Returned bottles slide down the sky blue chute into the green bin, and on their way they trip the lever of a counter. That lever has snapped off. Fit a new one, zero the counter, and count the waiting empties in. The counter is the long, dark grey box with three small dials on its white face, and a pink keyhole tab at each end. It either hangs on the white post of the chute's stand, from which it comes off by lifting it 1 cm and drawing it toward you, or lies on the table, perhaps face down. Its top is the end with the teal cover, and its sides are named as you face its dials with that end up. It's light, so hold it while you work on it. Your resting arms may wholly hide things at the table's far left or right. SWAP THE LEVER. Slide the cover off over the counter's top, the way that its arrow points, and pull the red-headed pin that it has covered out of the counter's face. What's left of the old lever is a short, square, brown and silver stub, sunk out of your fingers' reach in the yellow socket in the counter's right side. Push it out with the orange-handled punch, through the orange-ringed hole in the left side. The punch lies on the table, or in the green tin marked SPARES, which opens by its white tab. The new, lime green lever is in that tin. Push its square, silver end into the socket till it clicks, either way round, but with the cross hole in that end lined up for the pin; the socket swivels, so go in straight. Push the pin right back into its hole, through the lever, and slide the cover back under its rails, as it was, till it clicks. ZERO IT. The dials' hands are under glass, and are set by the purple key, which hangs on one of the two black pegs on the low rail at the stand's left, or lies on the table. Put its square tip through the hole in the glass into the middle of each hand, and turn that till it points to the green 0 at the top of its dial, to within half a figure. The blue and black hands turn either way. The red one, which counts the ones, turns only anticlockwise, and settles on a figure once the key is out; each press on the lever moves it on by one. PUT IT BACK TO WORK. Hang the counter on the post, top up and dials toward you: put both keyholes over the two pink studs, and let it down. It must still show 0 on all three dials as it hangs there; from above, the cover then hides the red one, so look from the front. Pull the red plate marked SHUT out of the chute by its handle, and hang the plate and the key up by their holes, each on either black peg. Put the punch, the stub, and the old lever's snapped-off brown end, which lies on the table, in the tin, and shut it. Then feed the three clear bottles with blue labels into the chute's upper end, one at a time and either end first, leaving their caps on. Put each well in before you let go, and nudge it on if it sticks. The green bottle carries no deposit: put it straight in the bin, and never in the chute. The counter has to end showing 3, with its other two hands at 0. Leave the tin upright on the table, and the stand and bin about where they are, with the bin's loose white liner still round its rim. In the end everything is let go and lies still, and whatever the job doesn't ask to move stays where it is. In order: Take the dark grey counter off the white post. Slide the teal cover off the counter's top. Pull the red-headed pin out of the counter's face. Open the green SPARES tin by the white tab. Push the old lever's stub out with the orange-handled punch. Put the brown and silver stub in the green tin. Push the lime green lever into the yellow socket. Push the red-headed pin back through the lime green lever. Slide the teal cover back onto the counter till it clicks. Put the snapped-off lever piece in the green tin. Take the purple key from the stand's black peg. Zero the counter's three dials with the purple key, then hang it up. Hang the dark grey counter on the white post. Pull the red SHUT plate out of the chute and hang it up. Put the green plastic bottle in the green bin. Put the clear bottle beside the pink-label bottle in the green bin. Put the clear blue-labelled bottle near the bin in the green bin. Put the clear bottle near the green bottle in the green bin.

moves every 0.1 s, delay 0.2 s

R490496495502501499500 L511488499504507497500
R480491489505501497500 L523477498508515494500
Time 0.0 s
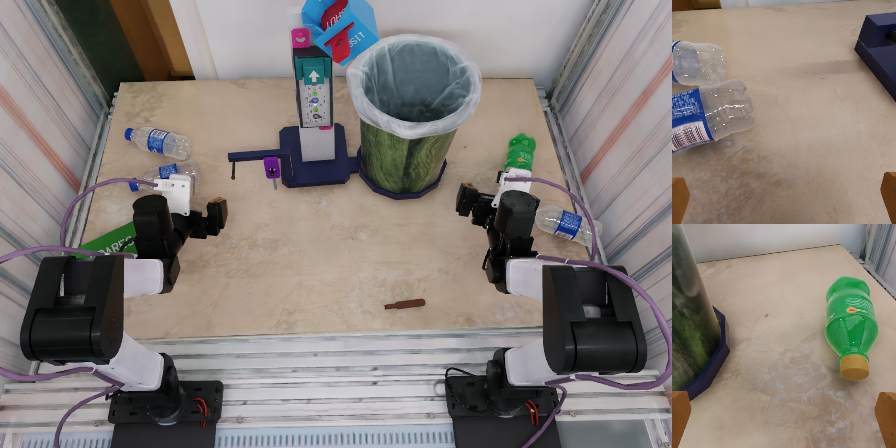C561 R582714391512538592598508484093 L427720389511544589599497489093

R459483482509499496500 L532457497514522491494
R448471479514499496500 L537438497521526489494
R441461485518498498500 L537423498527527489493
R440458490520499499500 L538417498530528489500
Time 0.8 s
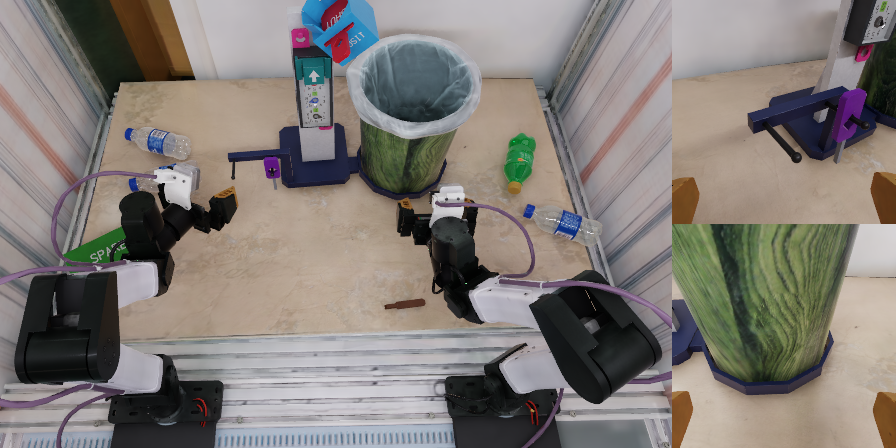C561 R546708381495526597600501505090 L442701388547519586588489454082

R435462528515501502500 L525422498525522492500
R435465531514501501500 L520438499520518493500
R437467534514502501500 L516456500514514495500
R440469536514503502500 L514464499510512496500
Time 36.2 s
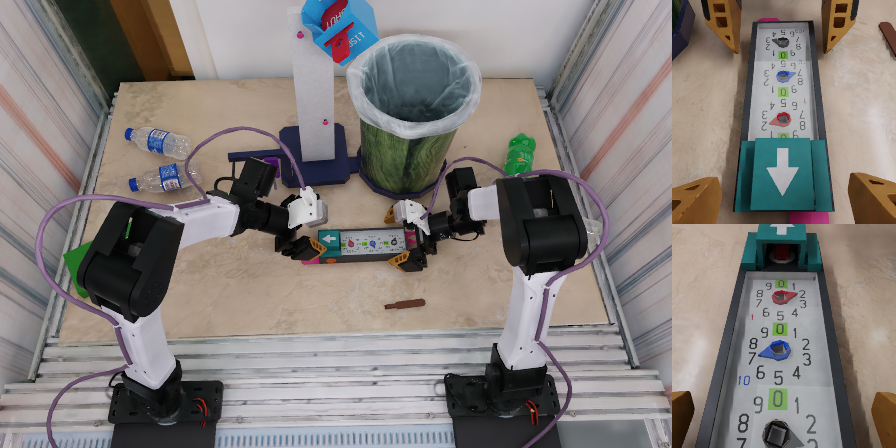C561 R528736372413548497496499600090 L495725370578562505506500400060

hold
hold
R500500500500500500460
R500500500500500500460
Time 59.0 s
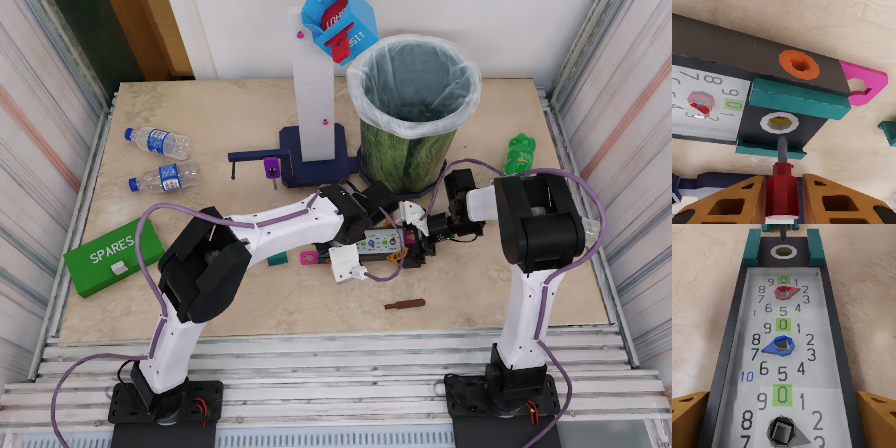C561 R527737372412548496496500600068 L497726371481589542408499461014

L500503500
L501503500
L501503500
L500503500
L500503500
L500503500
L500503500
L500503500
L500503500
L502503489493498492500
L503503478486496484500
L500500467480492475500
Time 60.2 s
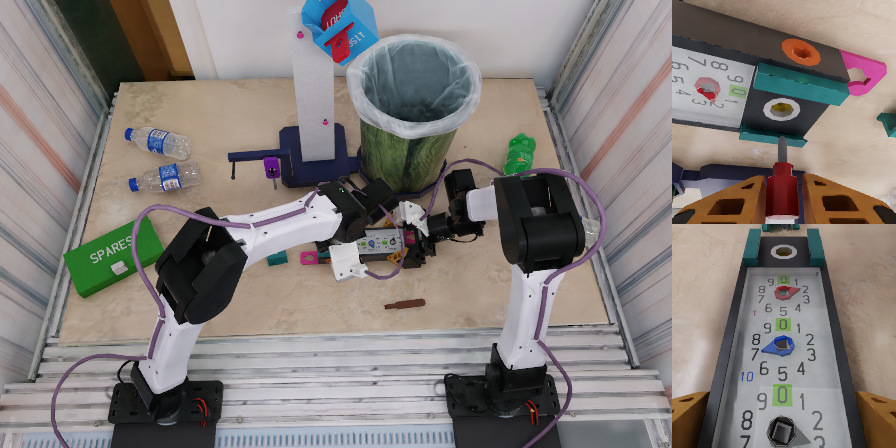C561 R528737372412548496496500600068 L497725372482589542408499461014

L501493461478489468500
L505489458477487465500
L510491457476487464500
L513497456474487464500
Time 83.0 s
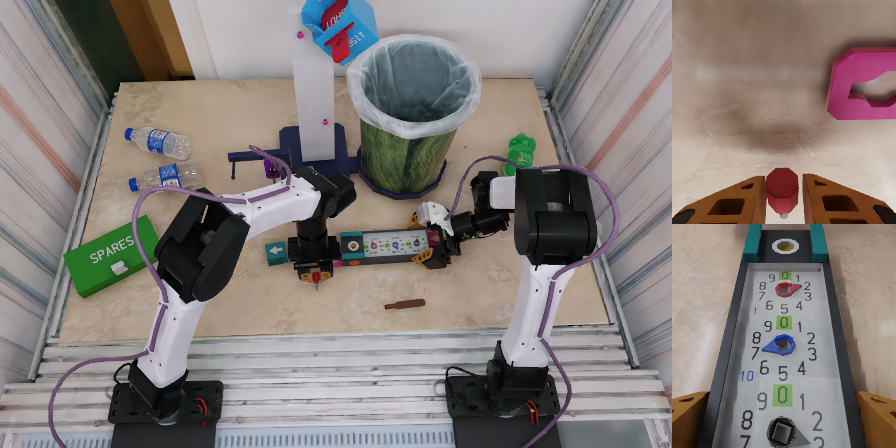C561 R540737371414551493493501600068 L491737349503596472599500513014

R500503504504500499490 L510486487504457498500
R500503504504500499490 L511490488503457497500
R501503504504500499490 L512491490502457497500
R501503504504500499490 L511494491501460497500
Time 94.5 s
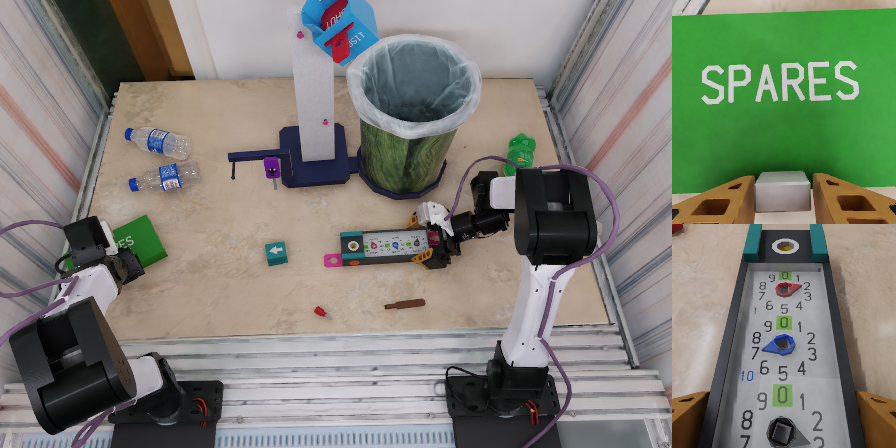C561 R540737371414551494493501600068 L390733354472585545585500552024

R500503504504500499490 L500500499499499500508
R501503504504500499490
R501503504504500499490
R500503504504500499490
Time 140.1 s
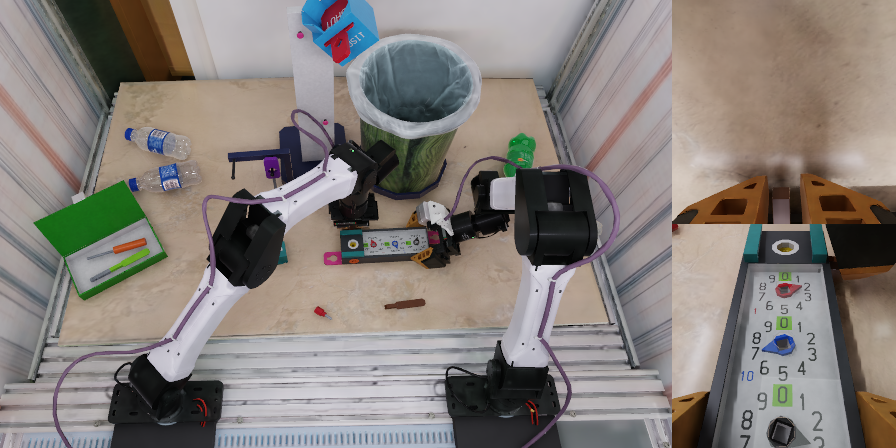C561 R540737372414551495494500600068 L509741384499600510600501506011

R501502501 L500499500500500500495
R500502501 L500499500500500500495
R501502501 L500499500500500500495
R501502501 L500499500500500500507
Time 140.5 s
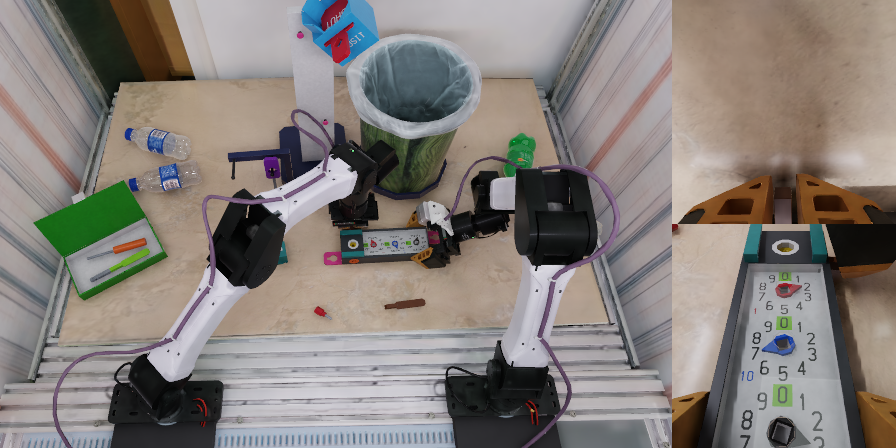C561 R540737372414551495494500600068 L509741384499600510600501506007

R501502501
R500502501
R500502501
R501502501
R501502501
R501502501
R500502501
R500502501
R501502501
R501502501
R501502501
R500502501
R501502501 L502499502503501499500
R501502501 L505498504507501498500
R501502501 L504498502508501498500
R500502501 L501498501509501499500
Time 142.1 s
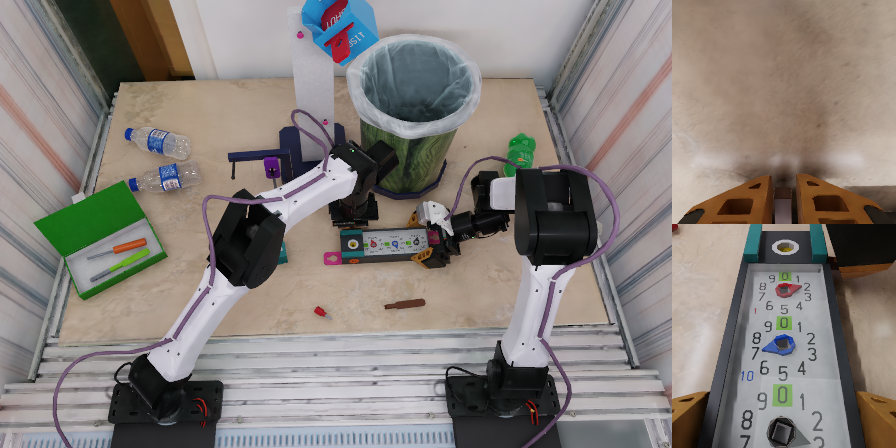C561 R540737372414551495494500600068 L509741384499600510600501506008

R500502501 L502498507509501500500
R501502501 L502498511508501501500
R501502501 L501498514507500501500
R501502501 L501499516506500501500
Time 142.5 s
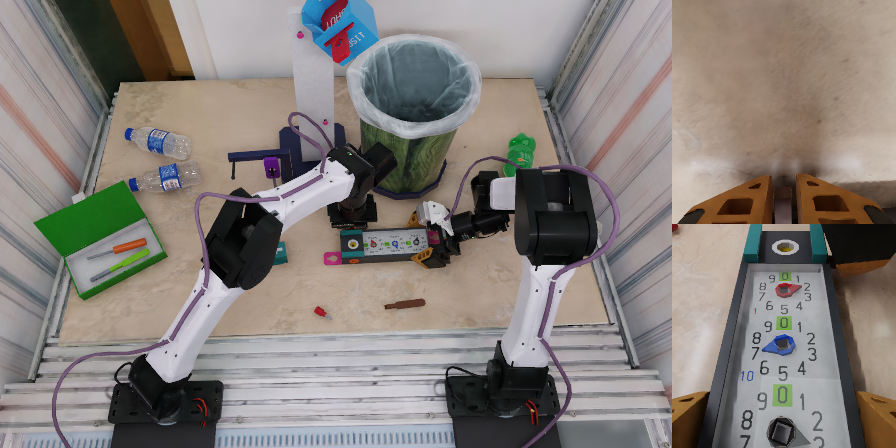C561 R540737372414551495494500600068 L509741384500599512600499505008

R501502501 L501498519507500501500
R501502501 L503499520506501500500
R501502500 L502501521506501501500
R501503500 L501502522506501501500
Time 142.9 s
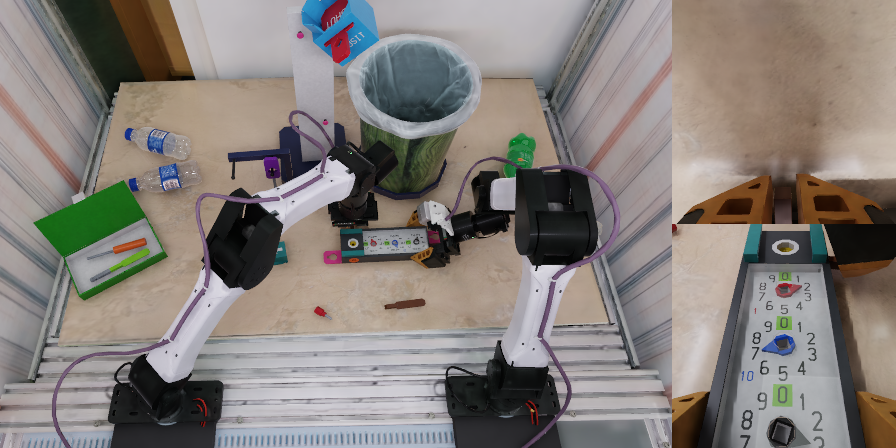C561 R540737372413550496495499600068 L509740384500599513600499505008

R501503500 L500502520506501500500
R501503500 L499501520506500500500
R501503500 L500502518506500500500
R501503500 L501502517506500500500
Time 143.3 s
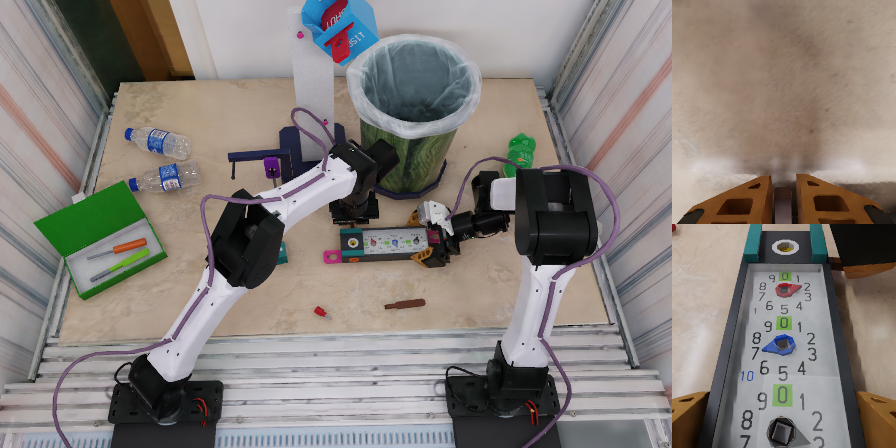C561 R540737372413550496495498600068 L509740385499599513600500505008

R501503500 L500502516506501500500
R501503500 L500502516506501500500
R501502500 L500502515506500500500
R501502500 L502502513505500499500
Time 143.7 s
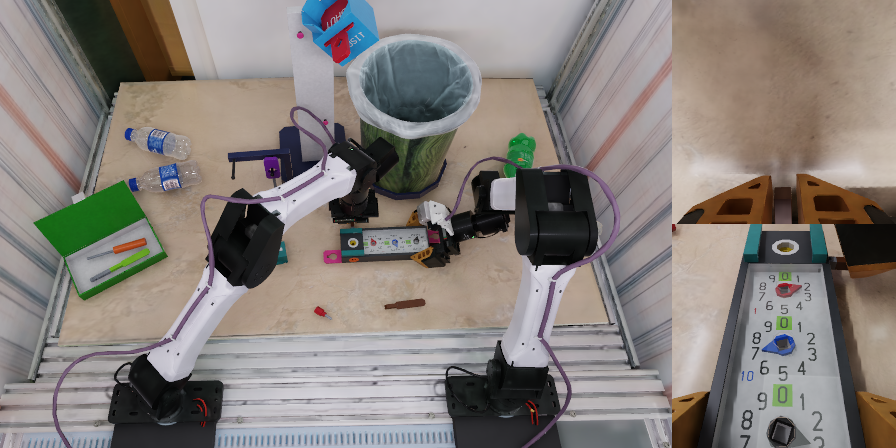C561 R540737372413550496495498600068 L509740386499599514600500505008

R501502500 L502503508503500500500
R501502500 L499508499
R501502500 L498510493497501502500
R501502500 L498511492497501502500
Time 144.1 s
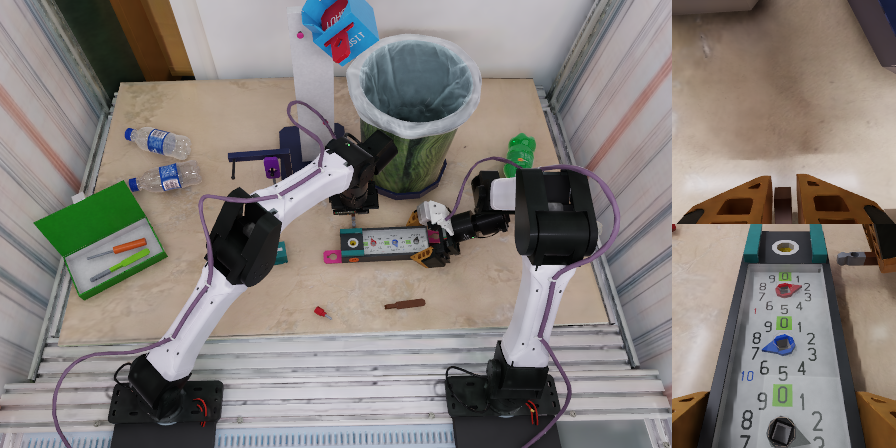C561 R540737372413550496495498600068 L510737392501598521600497506008

R502502500 L498510492497501502500
R501502500 L498510492497501502500
R502502500 L497509493497500502500
R502502500 L497507494497500501500
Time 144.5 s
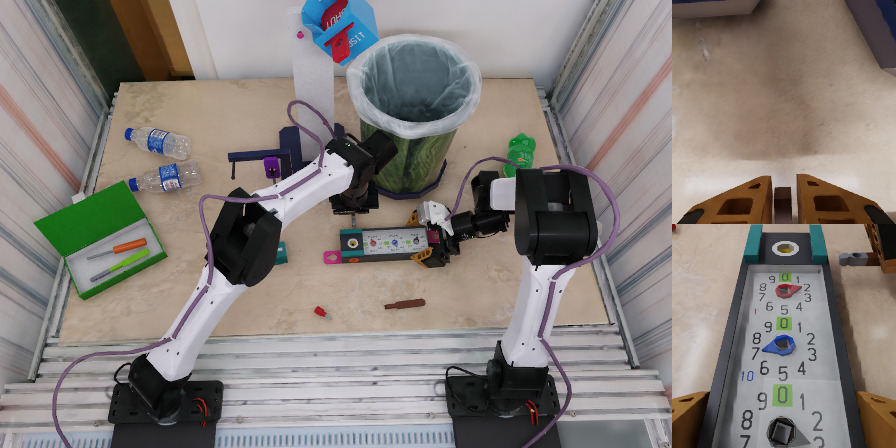C561 R540737372413550496494498600068 L510738392501598521600498505008

R501502500 L499504496
R502502500 L500501497
R502502500 L501499498
R502502500 L501499498
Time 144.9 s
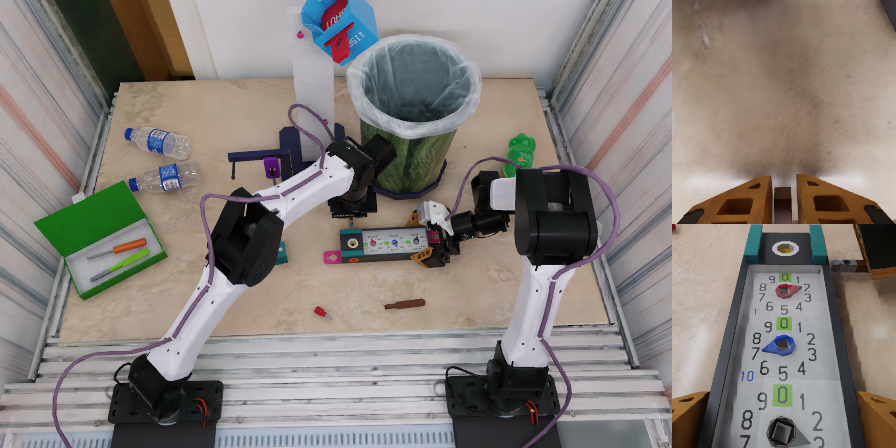C561 R540737372413550496494498600068 L509740391499598519600500505008

R502502500 L501499498
R502502500 L501499498
R502502500
R502502500
R502502500
R502502500
R502502500
R502502500
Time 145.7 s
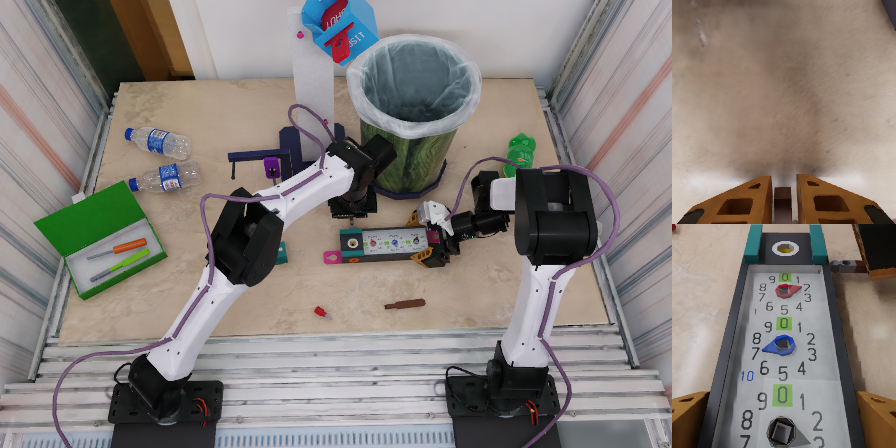C561 R540737372413550496494498600068 L509740391500598518600499505008

R502502500
R502502500 L497488498499500501500
R502502500 L495477496498500502500
R502502500 L493465497500497501500
R501502500 L492454499502493498500
R502502500 L472444493501484497500
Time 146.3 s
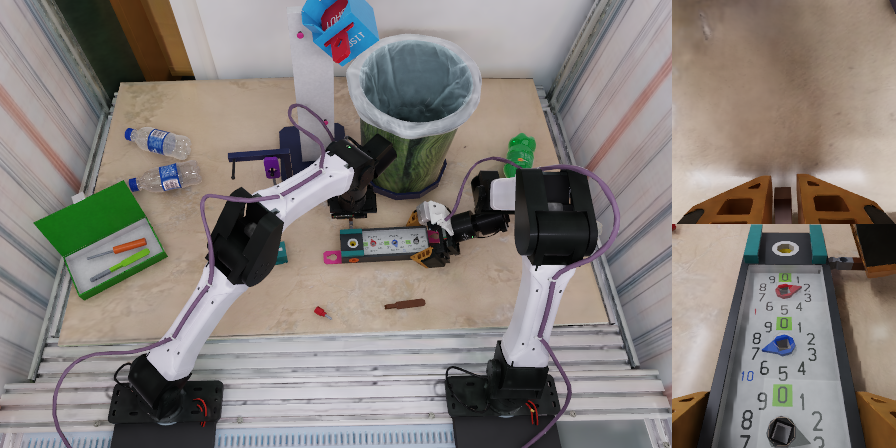C561 R540737372413550496494498600068 L509739390499599517600500505008

R502502500 L454428488502476496500
R502502500 L435419485502470496500
R502502500 L426422484502468496500
R502502500 L421439483501468498500
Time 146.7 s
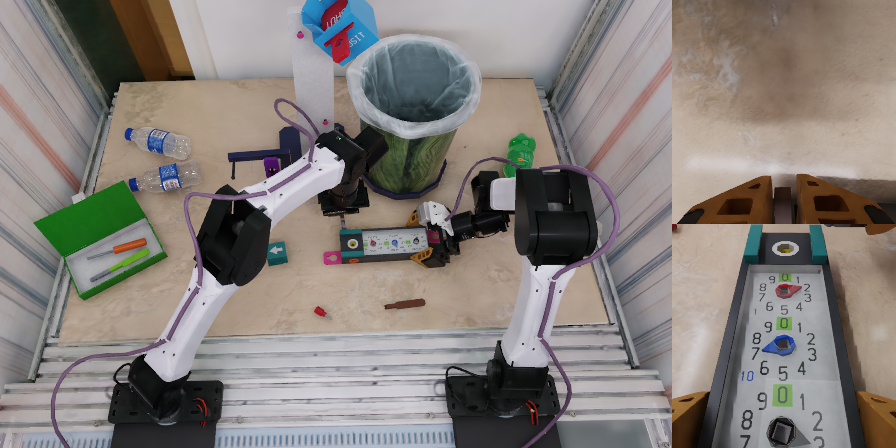C561 R540737372413550496494498600068 L501730387497599515598500518008

R502502500 L416457479498468500500
R502502500 L414471476496468501500
R502502500 L414476476497467502500
R502502500 L414482476498466502500
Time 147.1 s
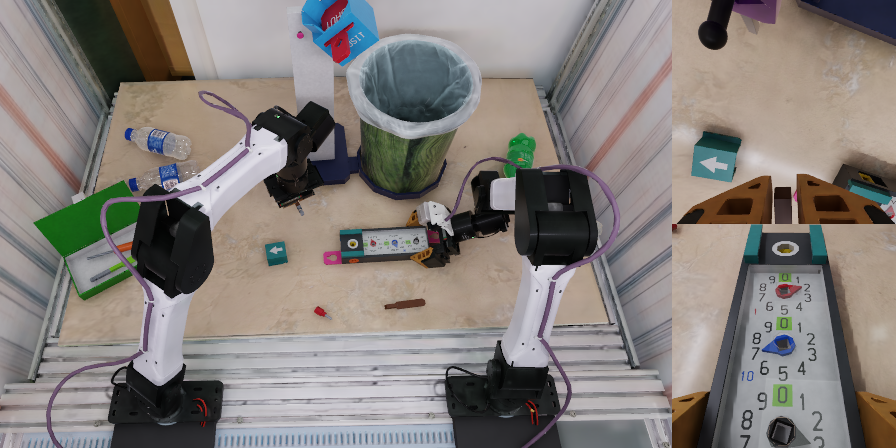C561 R540737372413550496494498600068 L476714383495599514588498548008

R502502500 L415486475498466502500
R502502500 L415492475499465502500
R502502500 L416496475499465503500
R502502500 L418500476500464503500
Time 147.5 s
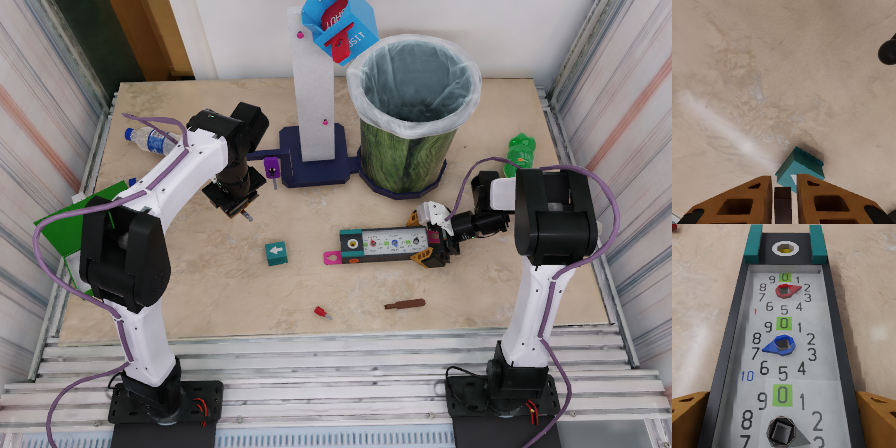C561 R540737372413550496494498600068 L449712376489599506566503575008

R502502500 L419503480502464504500
R502502500 L419507484505463505500
R502502500 L418509489507463506500
R502502500 L417510493510464508500
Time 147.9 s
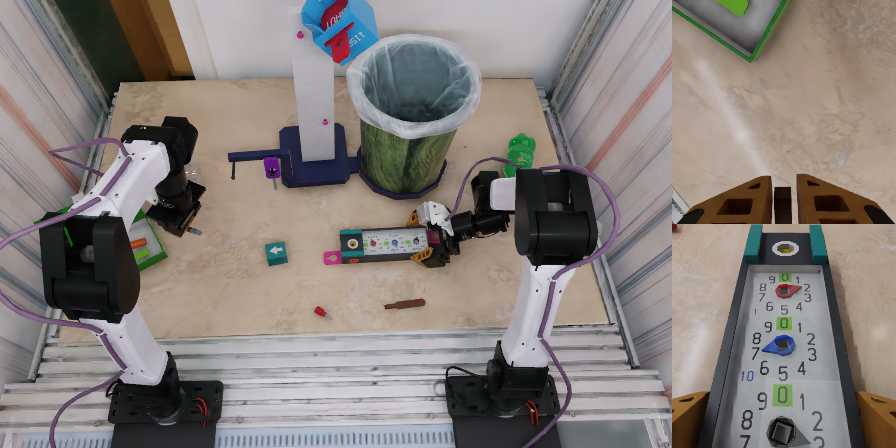C561 R540737372413550496494498600068 L422716367488599494533510594008

R502502500 L415510495511465510500
R502502500 L417510493510467511500
R502502500 L419511491508468511500
R502502500 L429511490506473511500
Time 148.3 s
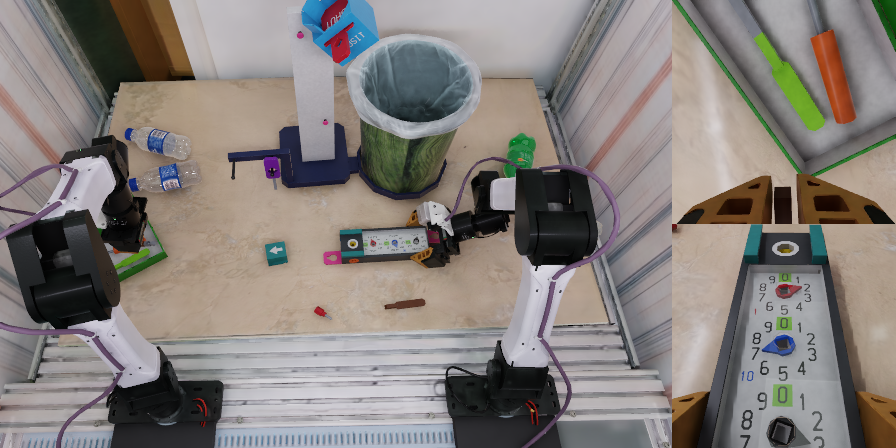C561 R540737372413550496494498600068 L397723361488599492494507600008

R502502500 L439514489503477510500
R502502500 L454511491502483509500
R502502500 L463507495502486508500
R502502500 L475503497501491507500
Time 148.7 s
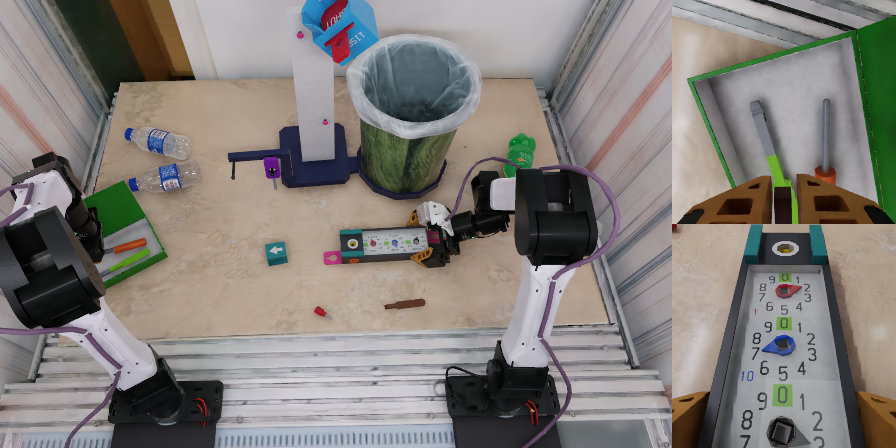C561 R540737372413550496494498600068 L377727357484599494466500594008

R502502500 L483501498500494506500
R502502500 L488499499499497505500
R502502500 L490498499499497505500
R502502500 L490498498499497505500
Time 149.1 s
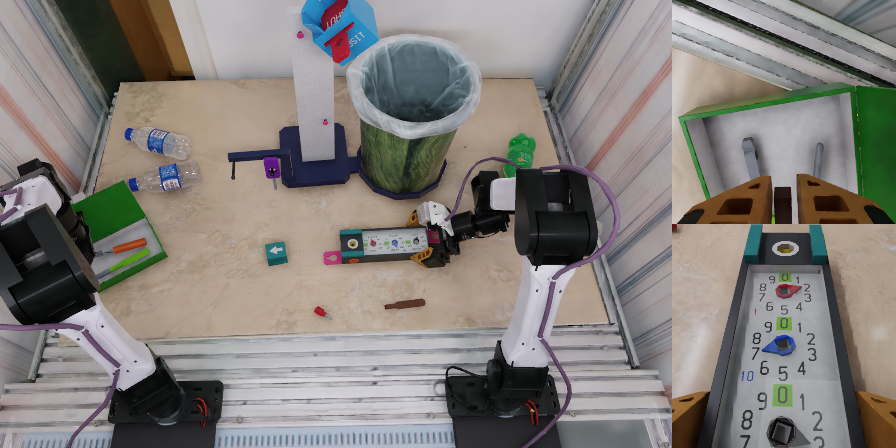C561 R540737372413550496494498600068 L372729357483598494459498591008

R502502500 L490497498499497505500
R502502500 L491497499499498504500
R502502500 L493498499499499503500
R502502500 L495498500
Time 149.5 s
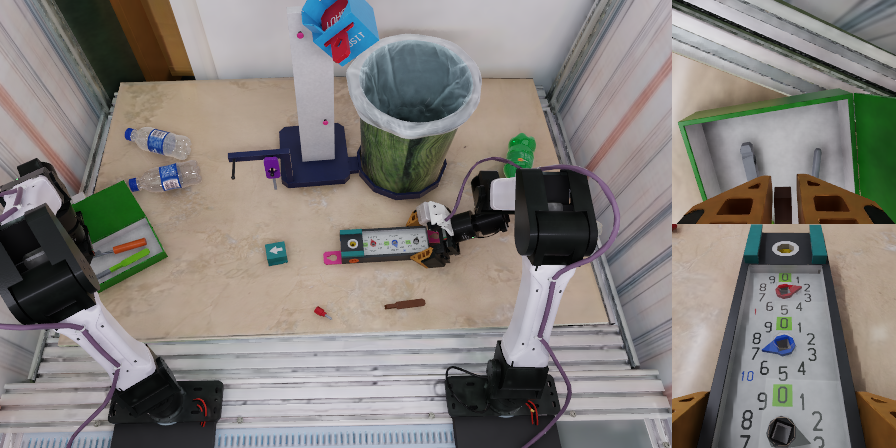C561 R540737372413550496494498600068 L371729357481598494457498590008

R502502500 L497498502
R502502500 L498497502
R502502500 L499498503
R502502500 L499498503
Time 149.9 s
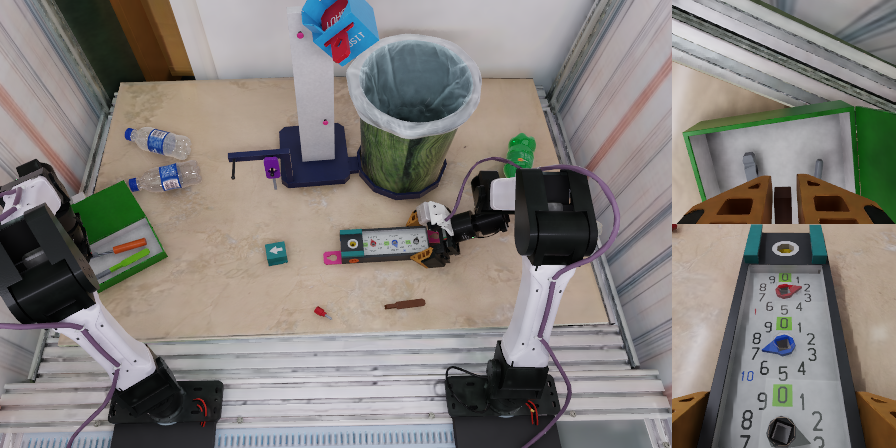C561 R540737372413550496494498600068 L370729356479597492457498590008

R502502500 L499498503
R502502500 L500498502
R502502500
R502502500
R502502500
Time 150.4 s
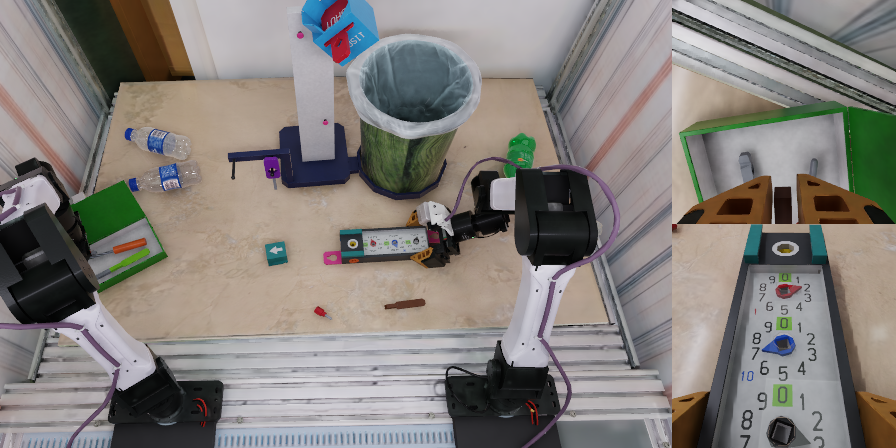C561 R540737372413550496494498600068 L369729356478597493457497590008

R502502500 L501506501
R502502500 L501512501
R502502500 L502517501
R502502500 L503521499
R502502500 L505518496
R502502500 L506519495
R502502500 L506518495
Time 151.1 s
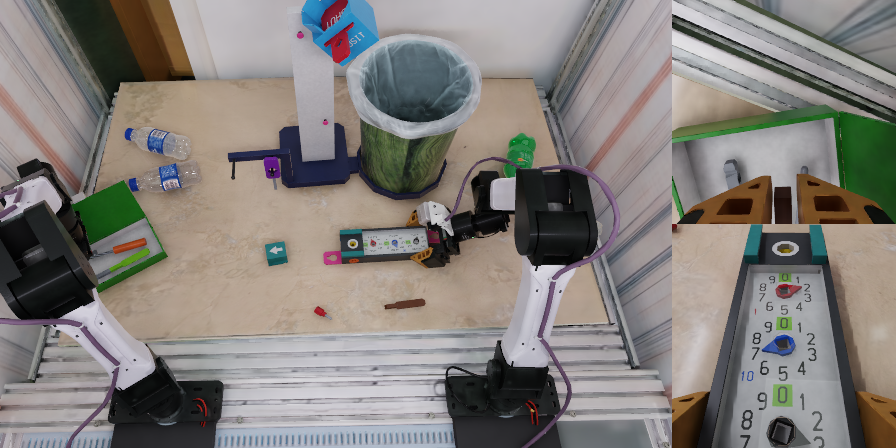C561 R540737372413550496494498600068 L368731358477597494457496590008

R502502500 L506519495
R502502500 L507516494
R502502500 L507516494
R502502500 L507515494
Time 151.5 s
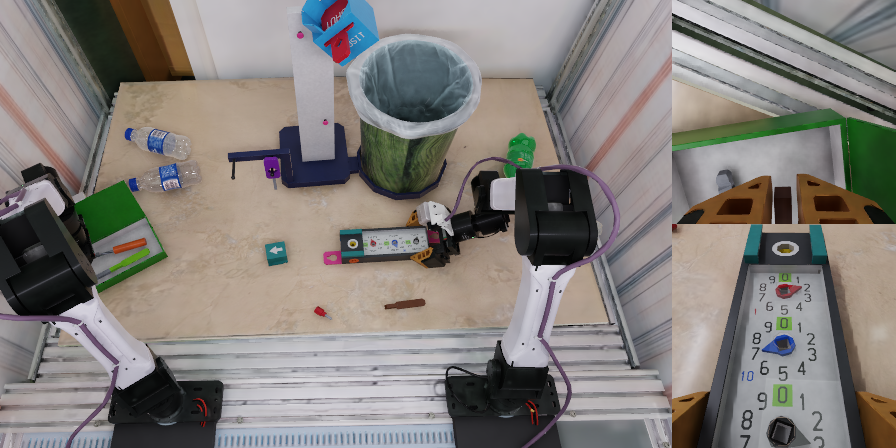C561 R540737372413550496494498600068 L368735358477597494457495590008

R502502500 L507517494
R502502500 L507517494
R502502500 L507514494
R502502500 L507511493
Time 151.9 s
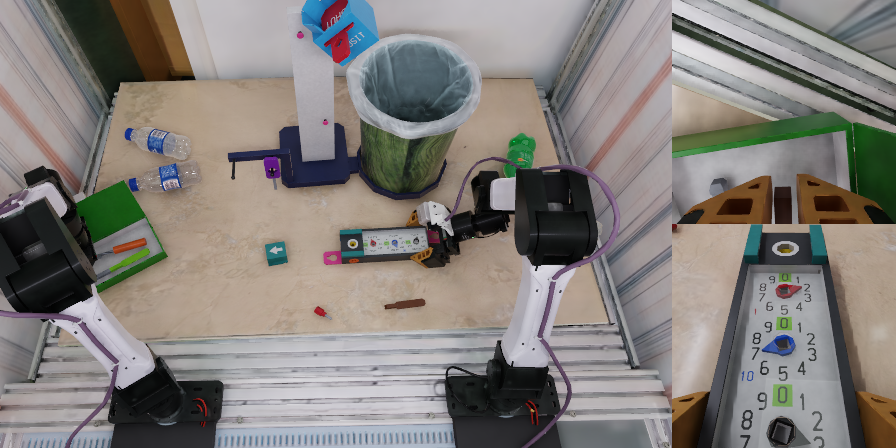C561 R540737372413550496494498600068 L368737358477597494457495590008

R502502500 L508509493
R502502500 L508509493
R502502500 L508508492498500498500
R502502500 L508508492498500498500
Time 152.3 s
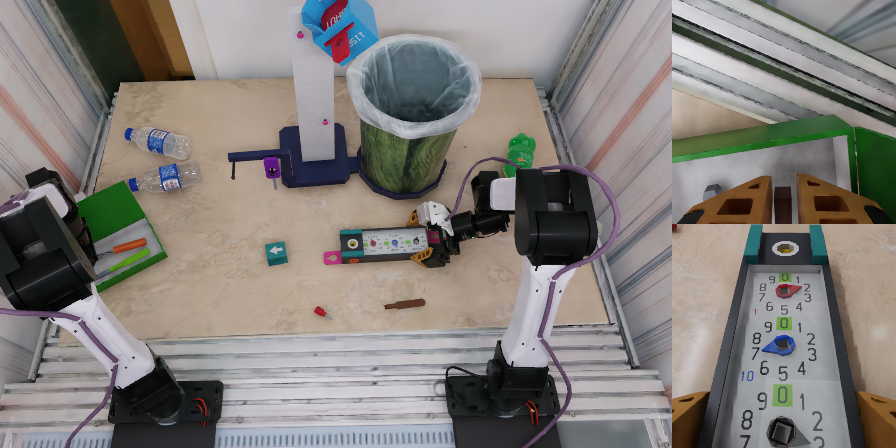C561 R540737372413550496494498600068 L368738359477597495457495590008

R502502500 L507506493
R502502500 L504503498
R502502500
R502502500
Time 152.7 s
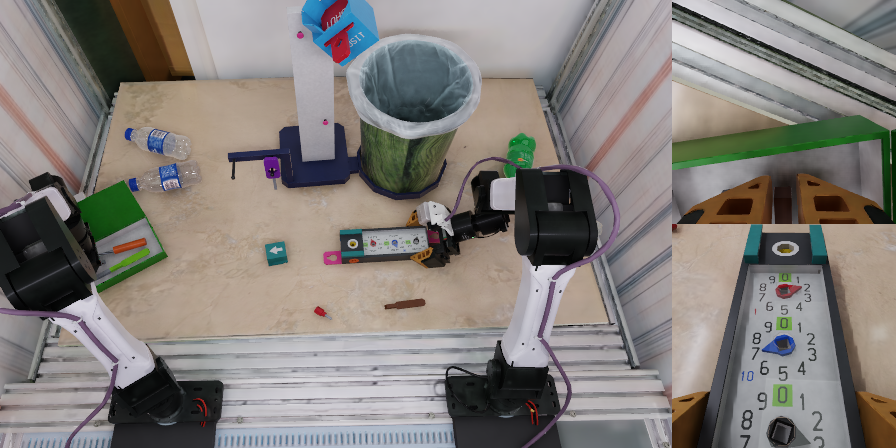C561 R540737372413550496494498600068 L369740356478597493456497590008

R502502500
R502502500
R502502500
R502502500 L501500500500500499514
R502502500 L501500500500500499511
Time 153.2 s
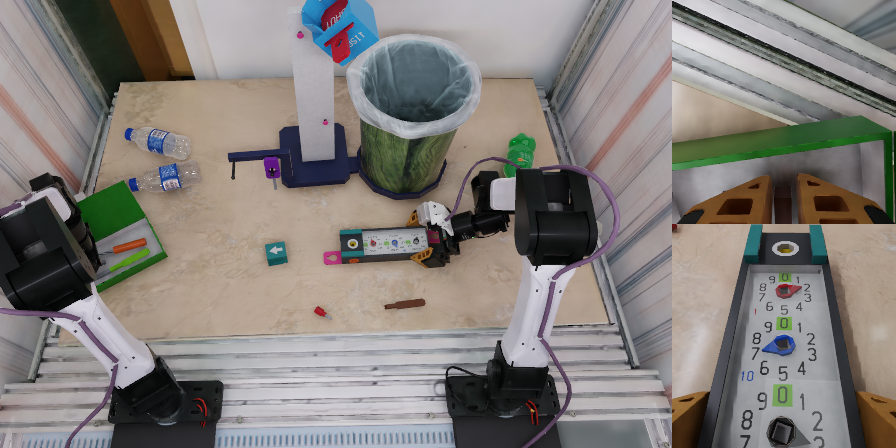C561 R540737372413550496494498600068 L369740356478597493456497590008

R502502500 L501500500500500499506
R502502500
R502502500
R502502500
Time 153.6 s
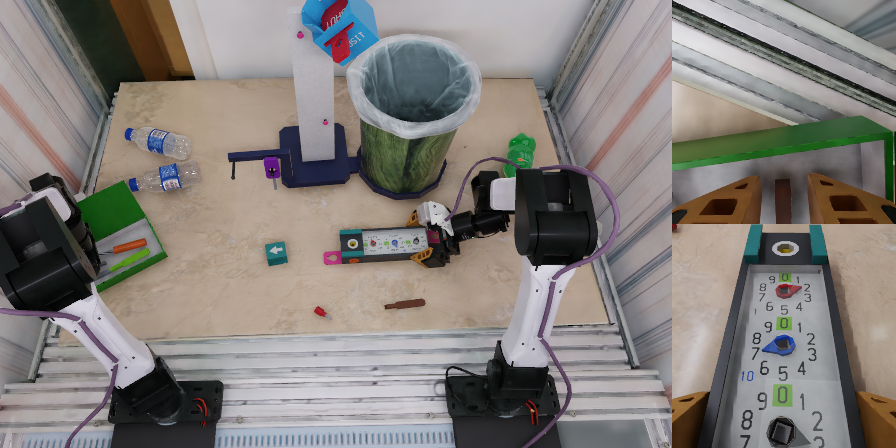C561 R540737372413550496494498600068 L369740356478597493456497590019

R502502500
R502502500 L505487497498500498500
R502502500 L510475493496500497500
R502502500 L513467494496498498500
R502502500 L515460499497496500500
R502502500 L522463503495494502500
R502502500 L528470503492492502500
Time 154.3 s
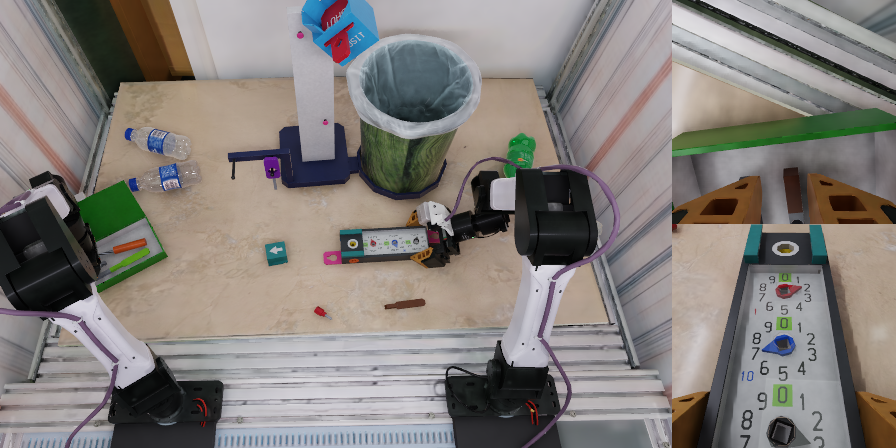C561 R540737372413550496494498600068 L371738355481598489455502589019

R502502500 L532478501488492503500
R502502500 L532484497485492504500
R502502500 L526492497485494504500
R502502500 L520496497486496504500
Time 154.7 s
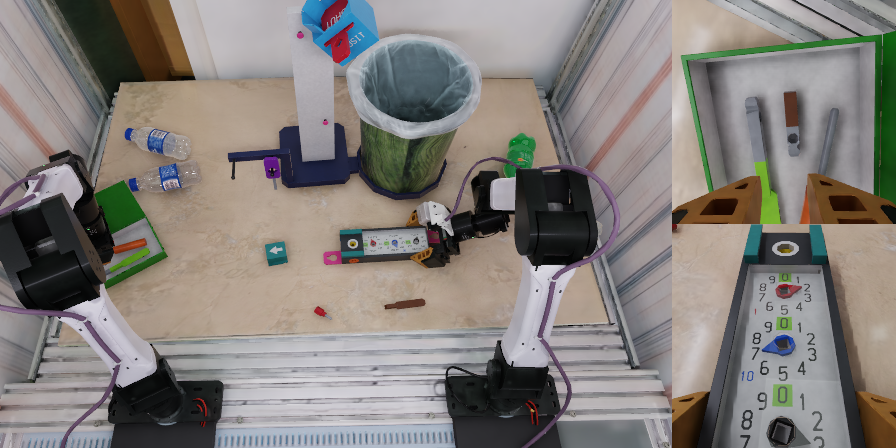C561 R540737372413550496494498600068 L380730360482597485451504587019

R502502500 L509495494489497504500
R502502500 L502493493492498504500
R502502500 L498492491494499504500
R502502500 L497492491494500503500
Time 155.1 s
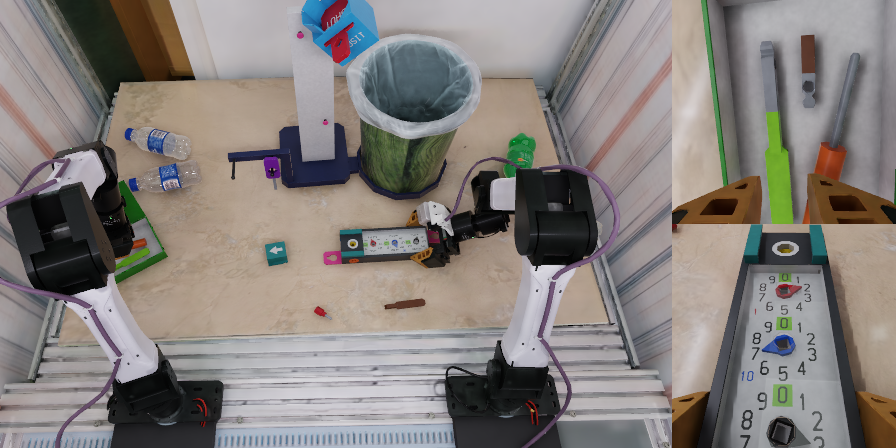C561 R540737372413550496494498600068 L388731362482596477448511585019

R502502500 L497492492495500503500
R502502500 L497492492495501503500
R502502500 L497494494495501502500
R502502500 L499496495497501502500
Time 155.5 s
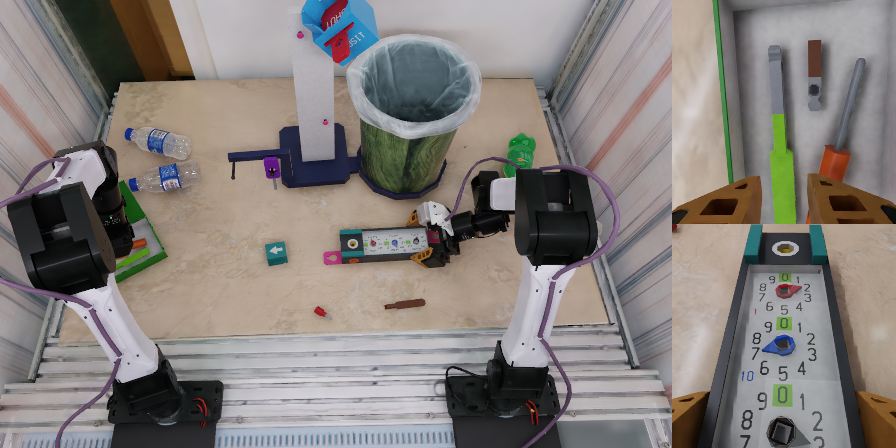C561 R540737372413550496494498600068 L387730361481595475447512584019

R502502500 L500498497
R502502500 L501500498
R502502500
R502502500
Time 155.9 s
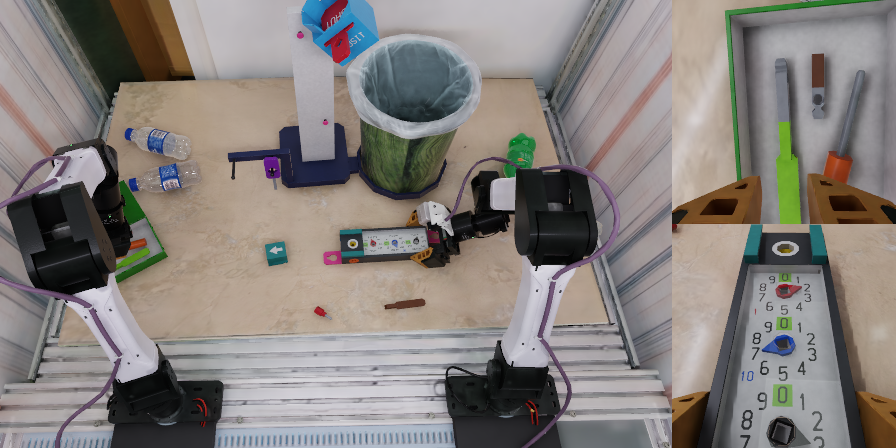C561 R540737372413550496494498600068 L387729360479594472448513584019

R502502500
R502502500
R502502500 L499506498499499499500
R502502500 L498512497498498498500
R502502500 L497517495498497498500
R502502500 L496521494498496498500
R502502500 L497517496499497498500
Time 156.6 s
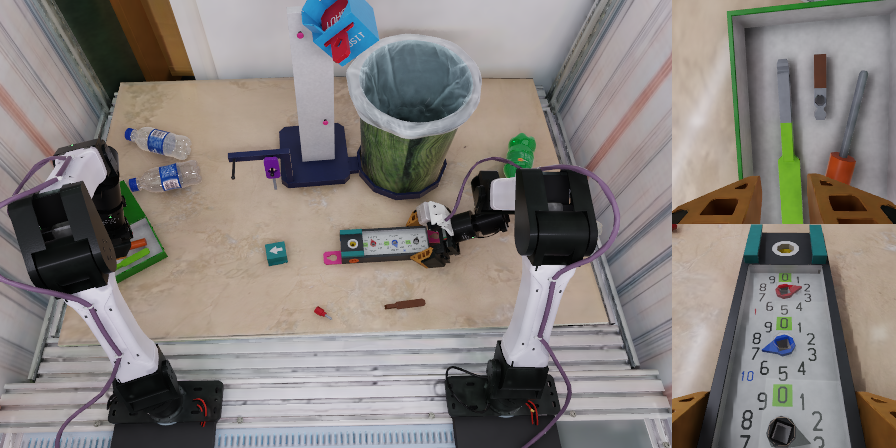C561 R540737372413550496494498600068 L387730360479593471448514584019

R502502500 L495517498501497498500
R502502500 L495517501502497499500
R502502500 L495518501503497499500
R502502500 L496517502503498499500
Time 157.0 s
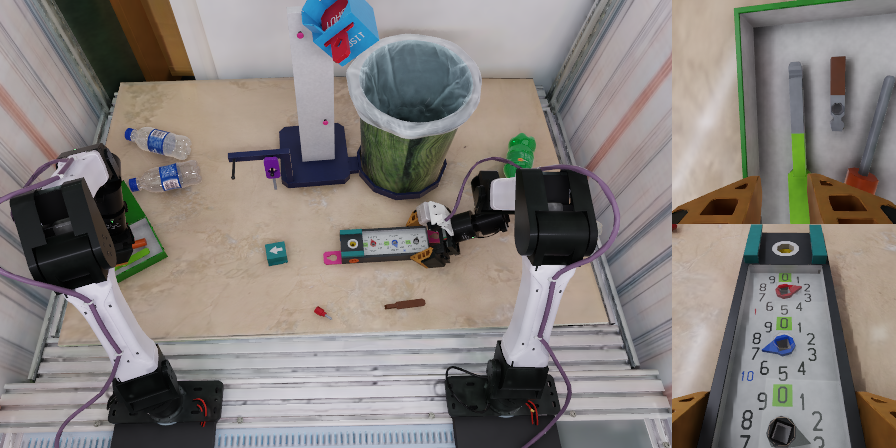C561 R540737372413550496494498600068 L387733358481592467447518583019

R502502500 L496516502503498499500
R502502500 L496516502503498499500
R502502500 L495517502503498499500
R502502500 L496516502503498499500
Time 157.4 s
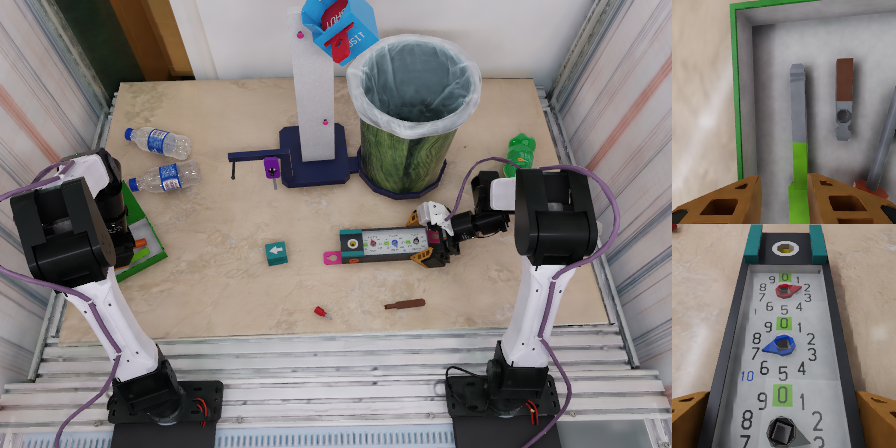C561 R540737372413550496494498600068 L387735357481592467446519582019

R502502500 L496513502503498499500
R502502500 L496511503503499499500
R502502500 L497510503503499499500
R502502500 L497509502503499499500
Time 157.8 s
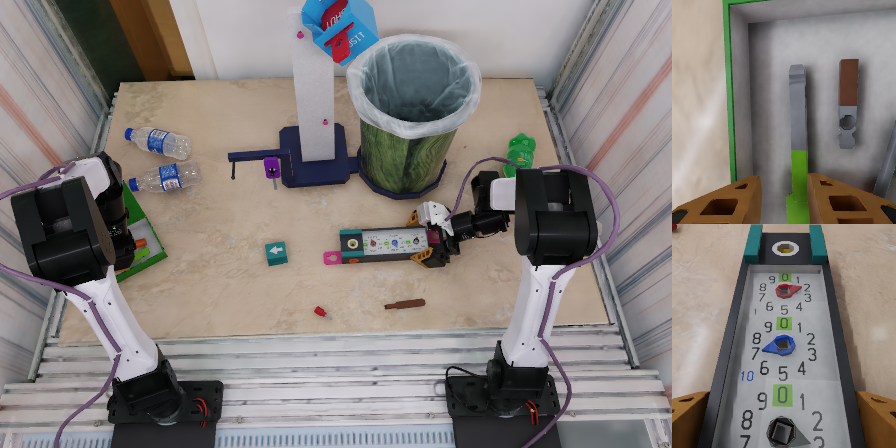C561 R540737372413550496494498600068 L386737357481592466446519582019

R502502500 L497509502503499499500
R502502500 L498507502
R502502500 L498507502
R502502500 L499507502
